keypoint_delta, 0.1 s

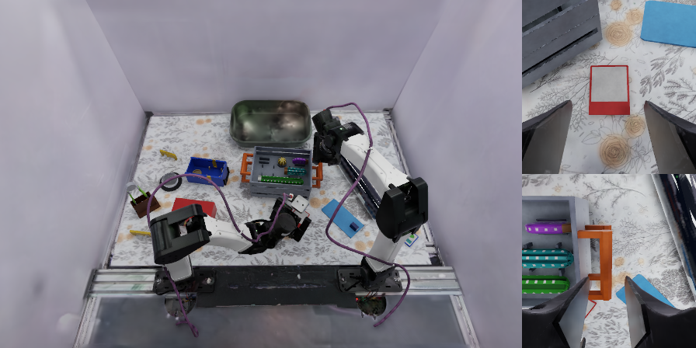R 209 815 570, 6 88 48, 99 -1 -10, 39. L 105 913 398, 57 44 70, 77 2 -64, 77. Camera 975, -1 84 54, 100 1 0

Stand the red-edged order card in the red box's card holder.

R500500500504500500496500500 L502519502505498497499499503
